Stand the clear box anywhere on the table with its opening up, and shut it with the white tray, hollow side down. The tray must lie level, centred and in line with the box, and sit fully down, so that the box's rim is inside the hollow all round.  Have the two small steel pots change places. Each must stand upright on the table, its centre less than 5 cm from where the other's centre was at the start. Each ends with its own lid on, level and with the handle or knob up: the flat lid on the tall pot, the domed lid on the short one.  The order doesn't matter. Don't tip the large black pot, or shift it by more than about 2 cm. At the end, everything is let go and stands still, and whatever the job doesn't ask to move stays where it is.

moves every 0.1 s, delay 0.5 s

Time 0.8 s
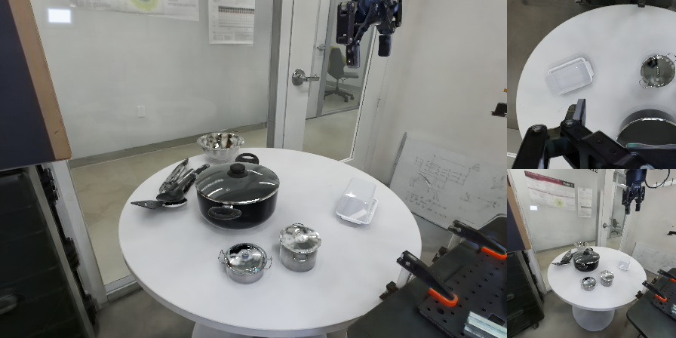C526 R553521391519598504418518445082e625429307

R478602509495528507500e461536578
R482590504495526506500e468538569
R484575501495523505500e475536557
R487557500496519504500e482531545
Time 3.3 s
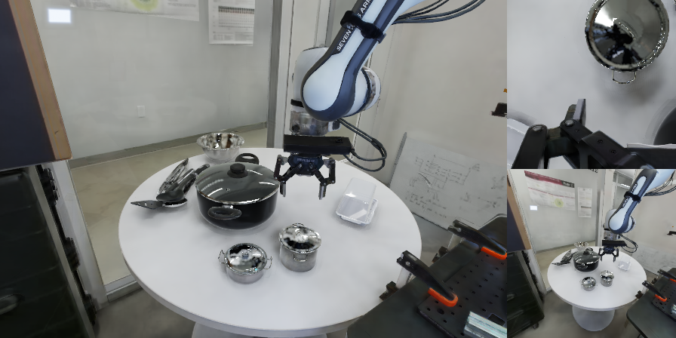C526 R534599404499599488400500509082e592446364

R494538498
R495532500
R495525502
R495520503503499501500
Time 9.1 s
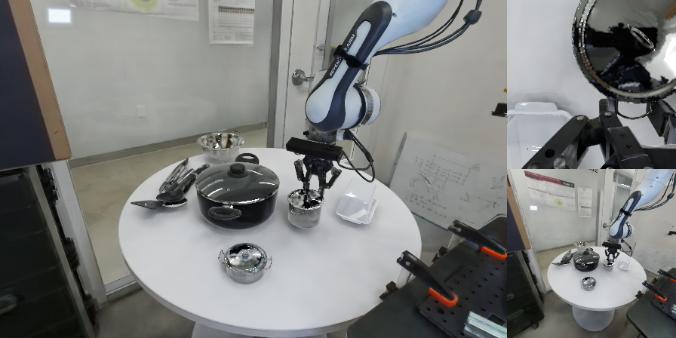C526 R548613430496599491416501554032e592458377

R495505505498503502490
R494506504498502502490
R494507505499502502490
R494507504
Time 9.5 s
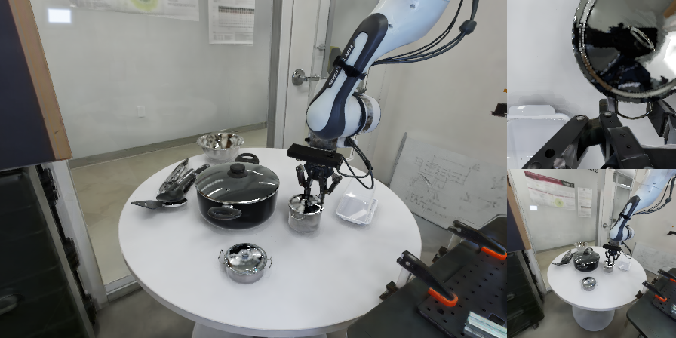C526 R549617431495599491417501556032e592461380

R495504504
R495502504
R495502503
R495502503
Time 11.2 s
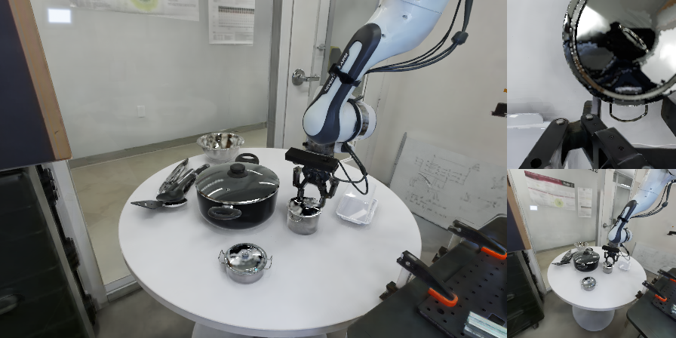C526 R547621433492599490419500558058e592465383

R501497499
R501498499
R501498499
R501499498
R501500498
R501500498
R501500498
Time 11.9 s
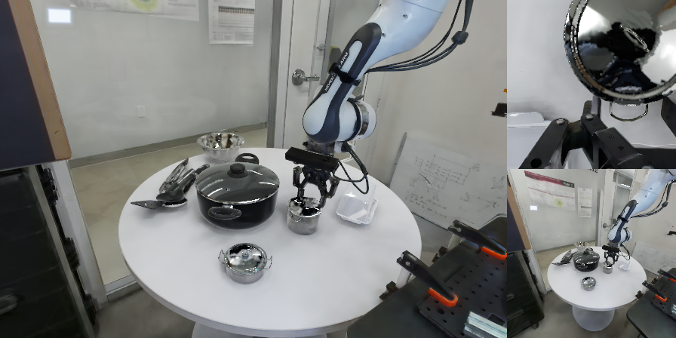C526 R547621433493599489418500558058e592465383

hold
hold
hold
hold
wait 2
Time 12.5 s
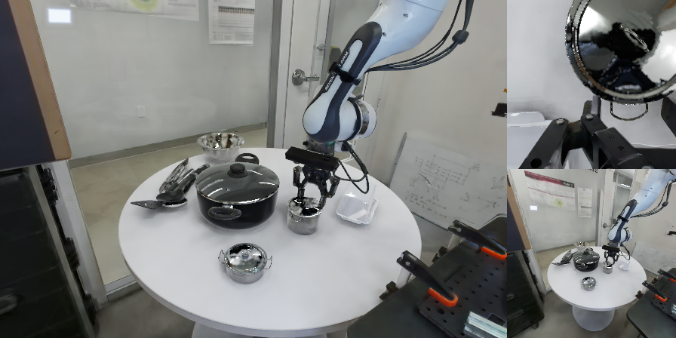C526 R547621433493599489418500558058e592465383

R500479500501501500500
R500457499501502500500
R492447482500508500500
R485444463499514500500
R481454451499518500500
R481465447499519500500
R484475452499519500500
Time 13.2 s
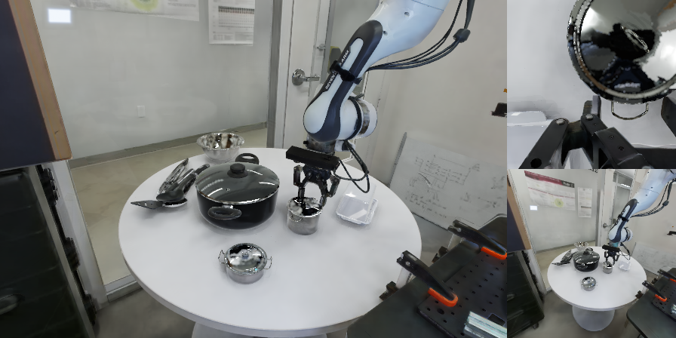C526 R547619433492599490418500558058e592463381

R485481458500522501500
R485485462501525501500
R485490465501527502500
R484493467501528502500
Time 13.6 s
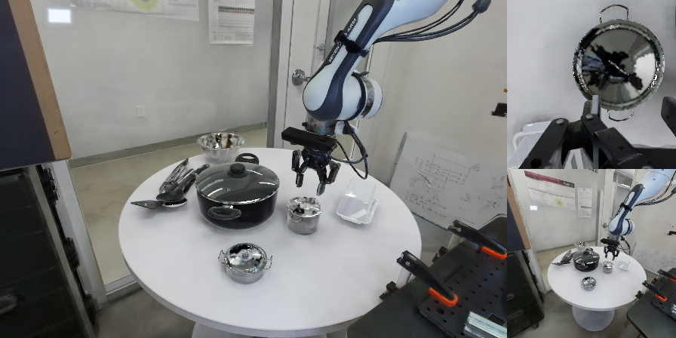C526 R542604425490599490426499567058e593452372

R484496470501529502500
R485497472501529502500
R483499470501530502500
R481500467501530502500
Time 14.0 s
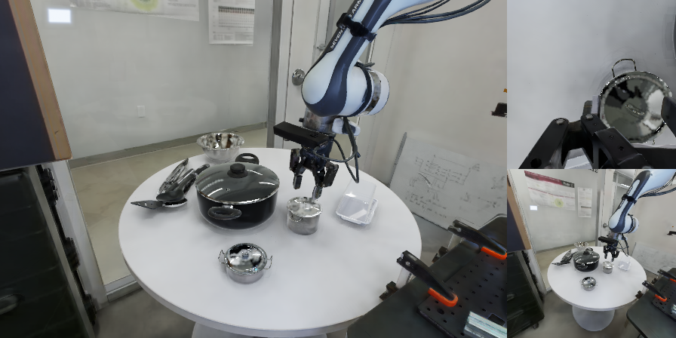C526 R537599411488599490441501580058e592446363

R478503463501527502500
R477506461501524502500
R478506463501521502500
R480507469501518502500
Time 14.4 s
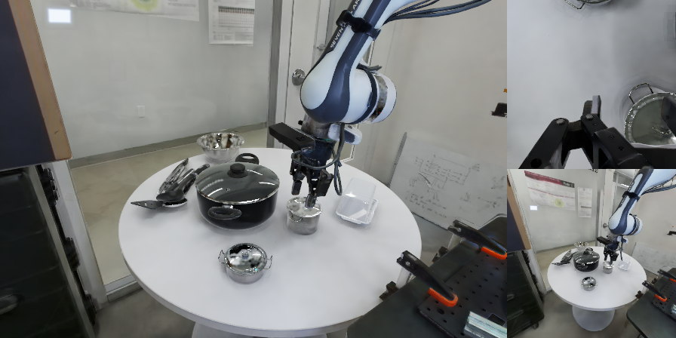C526 R533598401484598494465500594058e590443358

R482508475501515502500
R484509482501513502500
R485509486501511502500
R486509490500509501500
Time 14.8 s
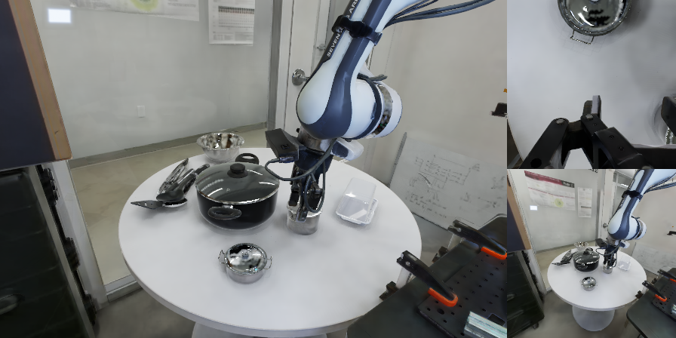C526 R528600389482598498489500599058e586443353

R487509492500508501500
R487508494501507501500
R487508495501506501500
R487508495501506501500
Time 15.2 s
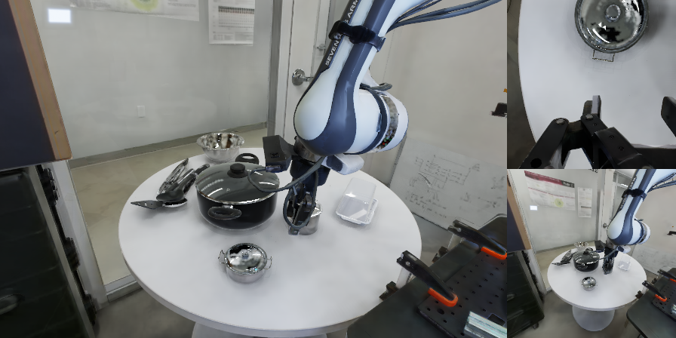C526 R524600380481598500502500600058e583443350

R488508495501506501500
R489508498501506501500
R490507501501504501500
R491506503502504501500
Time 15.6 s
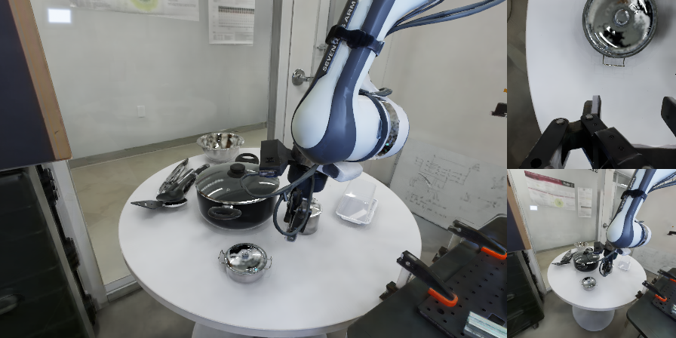C526 R522601376481598500507501600058e581444348

R492506505502503501500
R492505505501503501500
R492506505501503501500
R493505504
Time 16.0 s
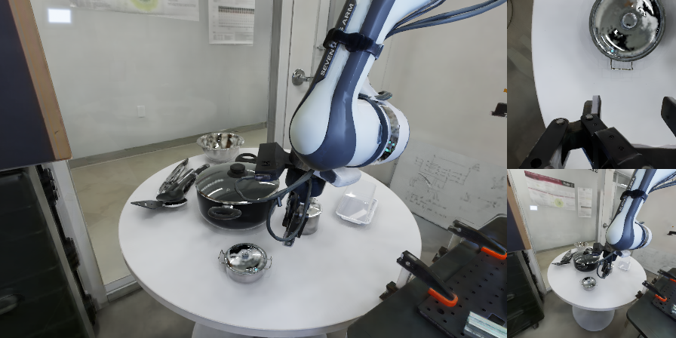C526 R521602373481598501510501599058e579444347

R493504503
R494503502
R496501501
R498500501
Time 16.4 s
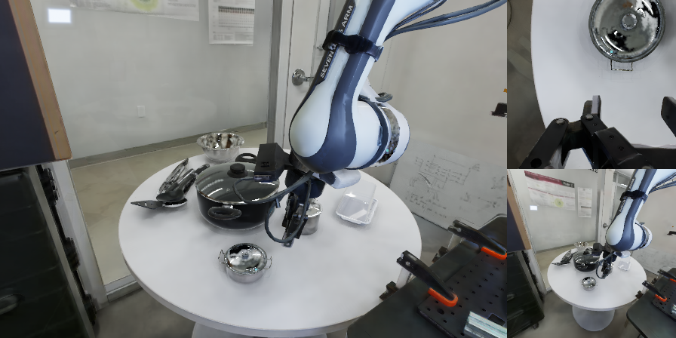C526 R521602373481598502511501599058e579445347

hold
hold
hold
hold
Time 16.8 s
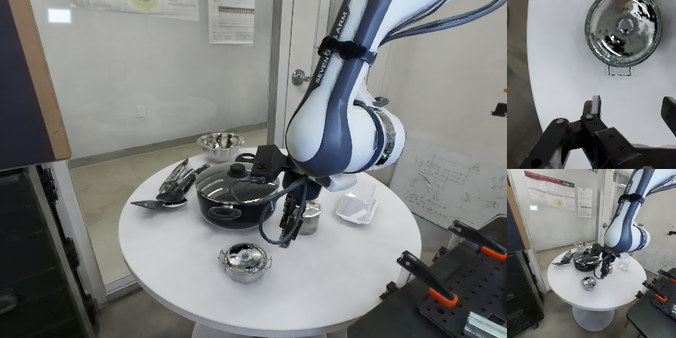C526 R520604374480598503513500599058e577446348

hold
hold
hold
hold
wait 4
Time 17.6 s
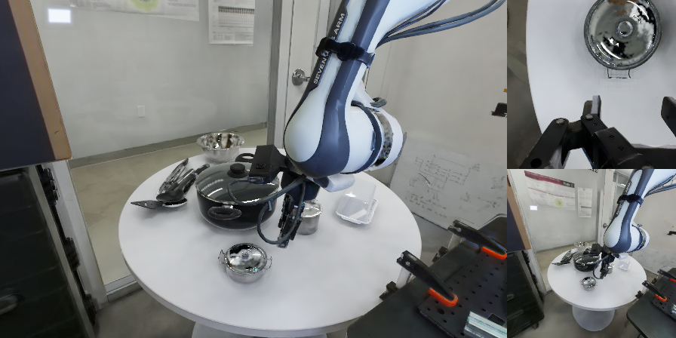C526 R519604374480598503513500599058e577446349

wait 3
R498513499500502500500
R494527498500504500500
R491536498500505500500
R488542498500504501500
R485541499
R485537501
R485531502
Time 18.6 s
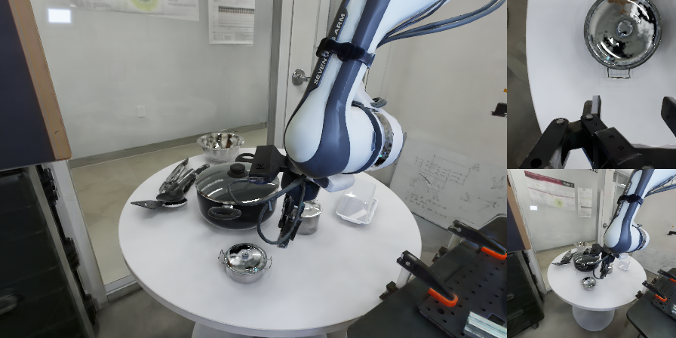C526 R519604374480598503514500599058e576447349

R486525503
R488520503
R489517503
R490516502
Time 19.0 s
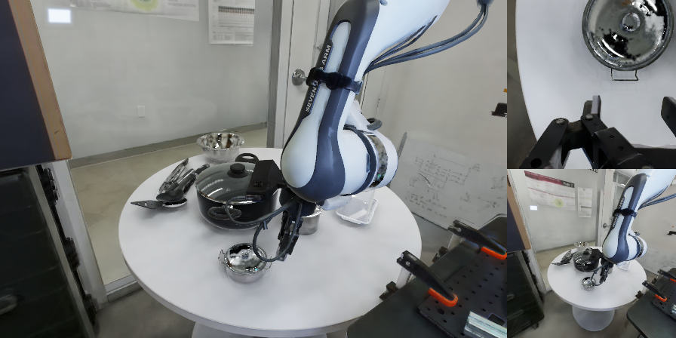C526 R519613373481598504517499599058e571453353

R490514502
R491514501
R491515501
R492513501
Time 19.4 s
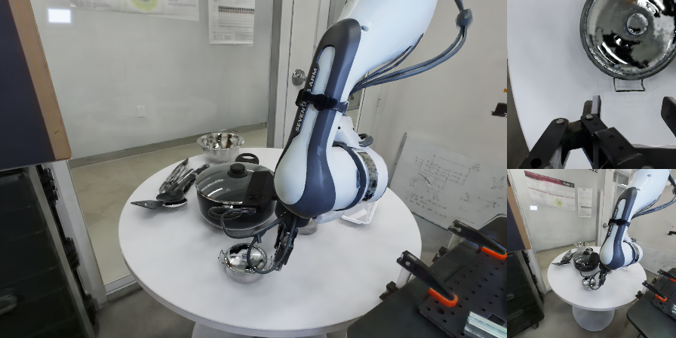C526 R517619374481598504517499598058e567459356

R492511501
R493508502
R493507501
R493506501499501501460
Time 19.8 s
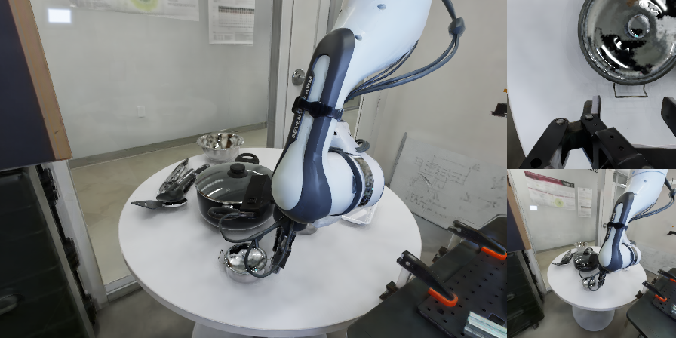C526 R516621374481598504518499598058e566461357

R493506501499500501460
R495505501499500501460
R497504501500500501460
R499503501500500500464
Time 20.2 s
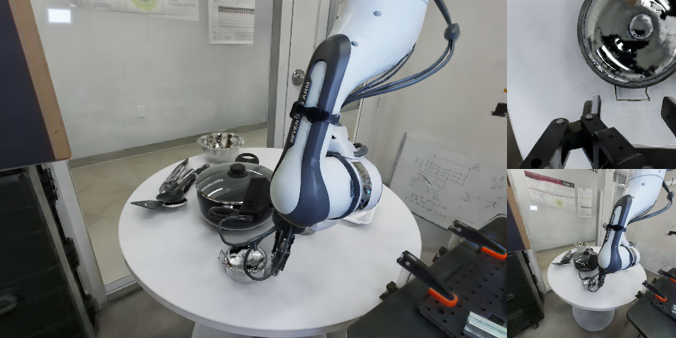C526 R516623374481598504518499598058e565463358

R500502501500499500468
R501502500500499500468
R502502500500499499468
R502502499
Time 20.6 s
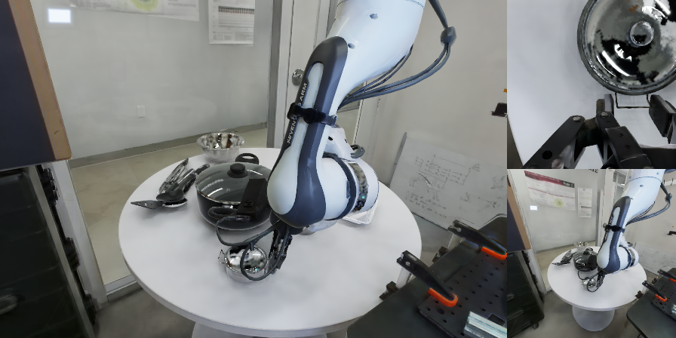C526 R514624374480598504519500598035e565464359

R502502499
R502502499
R502502499
R502502499
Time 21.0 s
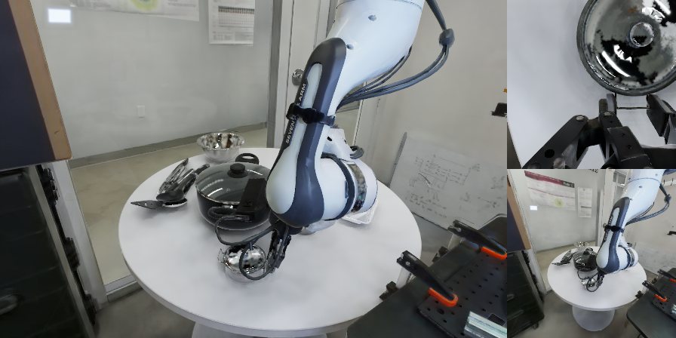C526 R514624374479598504518500598032e565465360

R502502499
R502502499
R502502499
R502502499
R502502499
R502502499
R502502499
R504488499
R505474499
R511451500
R517429500
R529420501
R528433498
R538438498500499499490
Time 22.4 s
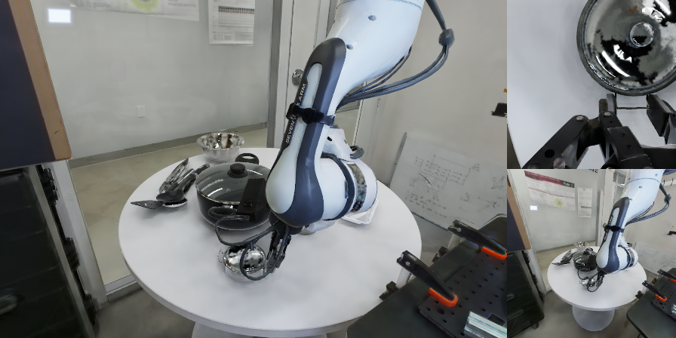C526 R514624375479598504518500598032e565464359

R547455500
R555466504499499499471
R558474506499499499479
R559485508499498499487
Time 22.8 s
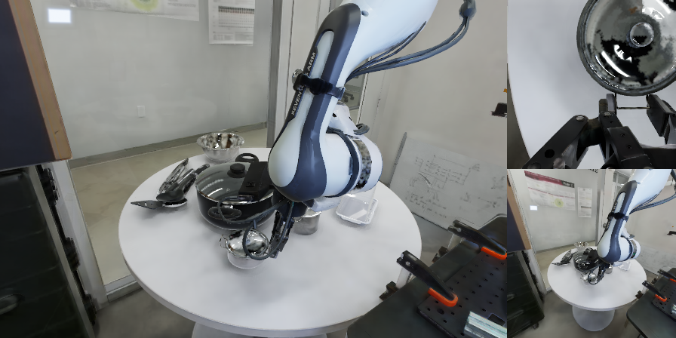C526 R515612377479598504518500598032e571455355

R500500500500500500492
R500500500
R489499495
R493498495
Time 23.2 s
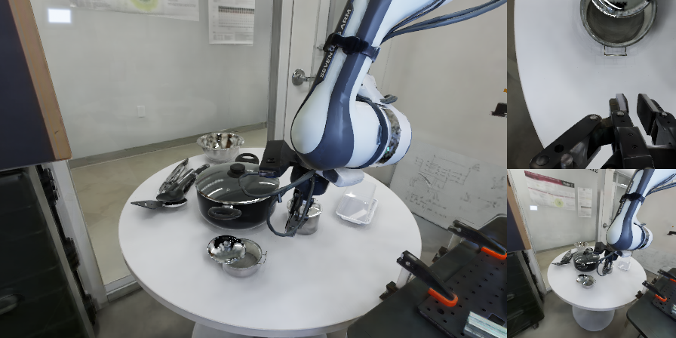C526 R525602378479598504517500599011e581445351

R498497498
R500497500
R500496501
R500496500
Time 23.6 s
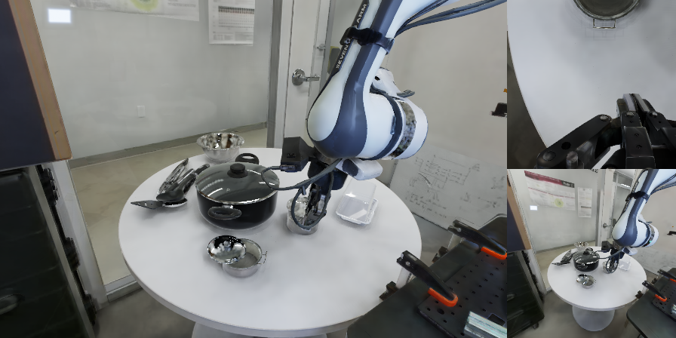C526 R532602380479598502516501599000e586443354

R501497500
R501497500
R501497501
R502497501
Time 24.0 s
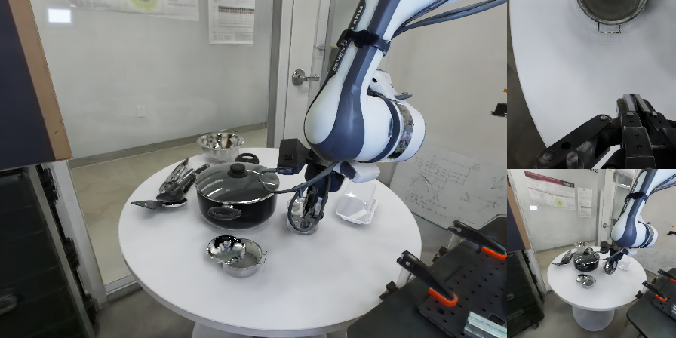C526 R531602379479598503515501599000e585444354

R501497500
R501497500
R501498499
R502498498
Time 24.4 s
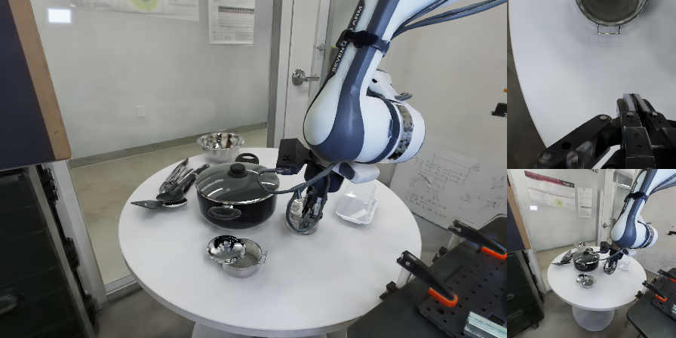C526 R531602379479598503516500599000e585444354

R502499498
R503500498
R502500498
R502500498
